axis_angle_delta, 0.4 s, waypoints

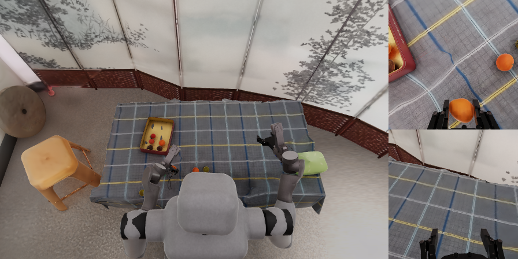R 471 -354 259, 80 17 -57, 23 -97 4, 70. L 361 150 89, 39 -27 -88, -56 -83 0, 37. Camera -103 32 1397, 48 -1 -88, -2 -100 -1

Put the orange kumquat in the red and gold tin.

left position: 14.9 4.9 0.4; rotation: 0.11 0.29 0.95 16.6; gripper: 3.0
